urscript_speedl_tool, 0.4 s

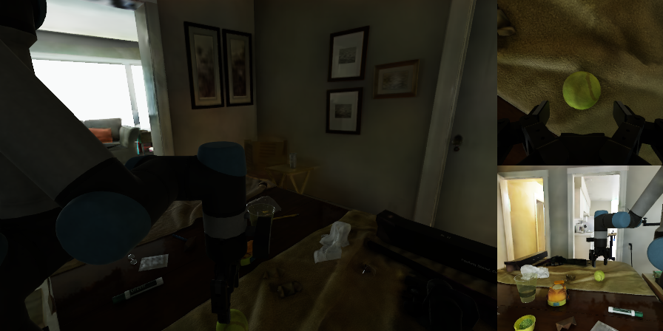R -44 371 383, 0 100 1, -14 1 -99, 77. Camera 477, 0 26 96, 100 2 0

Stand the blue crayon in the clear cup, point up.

speedl(in_tool([0.000, -0.003, -0.202, 0.22, 0.04, -0.69]), a=5)
rq_move(176)
